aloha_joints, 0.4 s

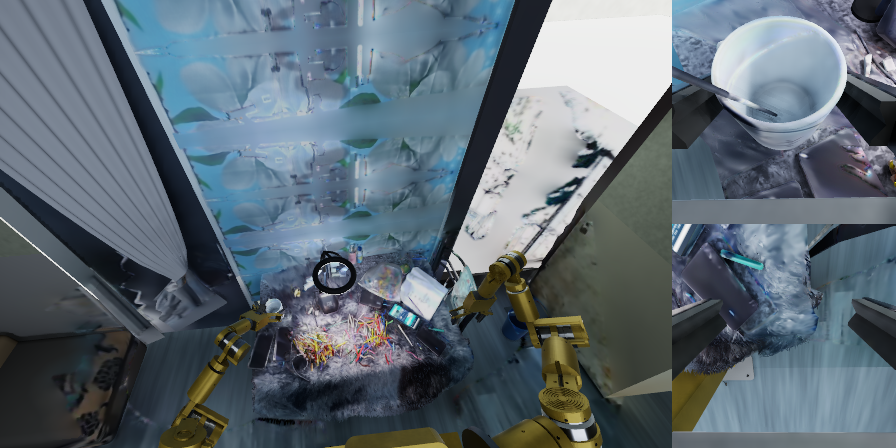R joints -46 40 86 -99 57 134 28, 441 -468 163, 3 0 -100, -1 -100 0, 91. L joints 56 65 -63 -95 -23 73 -18, 626 337 102, 63 -30 -71, -43 -90 0, 76. Camera -58 78 1318, 70 -4 -71, -9 -99 -3
[0.975, 1.135, -1.096, -1.666, -0.404, 1.273, -0.320, 0.84, -0.810, 0.693, 1.494, -1.728, 0.992, 2.343, 0.485, 1.00]

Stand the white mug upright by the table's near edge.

[0.937, 1.125, -1.103, -1.703, -0.425, 1.329, -0.336, 0.74, -0.803, 0.695, 1.489, -1.719, 0.985, 2.342, 0.479, 1.00]
